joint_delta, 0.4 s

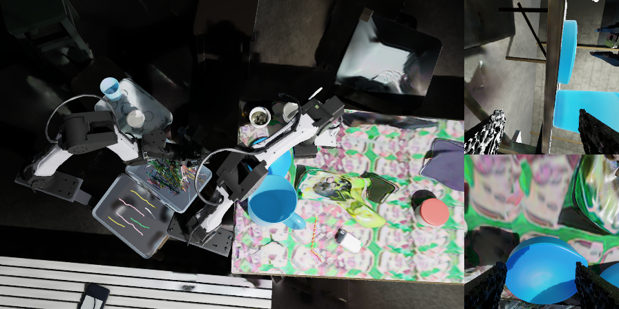R joints -32 120 108 -78 0 35, 342 -480 662, 0 0 -100, -92 -39 0, 65. L joints -56 137 54 70 20 -87, 244 -203 561, 22 -95 -21, 8 -20 98, 67. Camera -81 -404 1782, 28 10 -95, 32 -95 0

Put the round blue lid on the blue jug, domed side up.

R500500500500500500499 L492535539584484482499
